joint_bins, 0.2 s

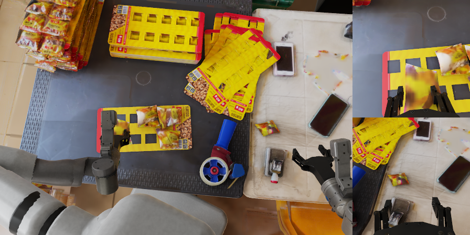R joints 31 83 -61 -109 70 15 6, 443 -275 178, 63 42 -65, 56 -83 0, 72. L joints 2 68 61 -133 -80 -17 79, 261 289 74, 57 31 -76, 46 -89 -1, 48. Camera 127 7 1142, 24 11 -96, 43 -90 0

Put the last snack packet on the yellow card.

128 128 128 128 128 128 128 255 192 70 53 133 165 185 129 153
